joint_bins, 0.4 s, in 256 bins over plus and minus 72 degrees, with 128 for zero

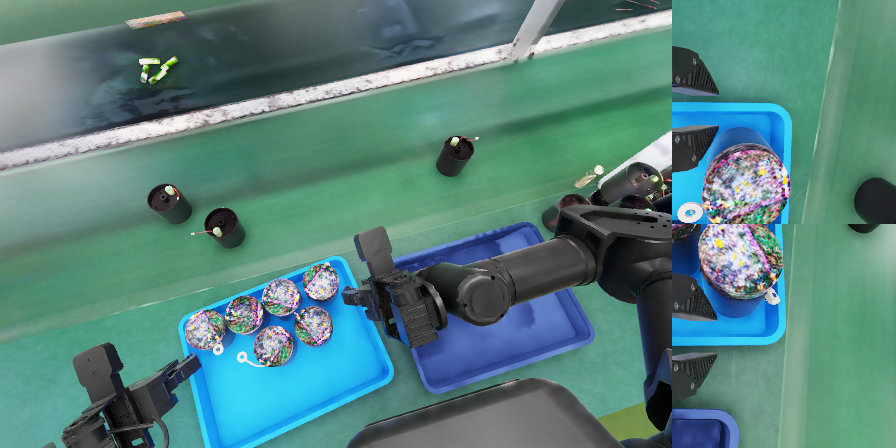R joints -52 -47 85 -138 -119 3 -81, 304 -37 67, 35 18 -92, 12 -98 -14, 32. L joints 72 55 56 -143 113 47 43, 256 340 63, 36 -8 -93, 11 -98 13, 29. Camera 170 51 792, 37 -11 -92, -27 -96 0

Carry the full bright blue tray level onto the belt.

131 129 131 134 134 128 133 77 126 130 116 131 117 122 124 71
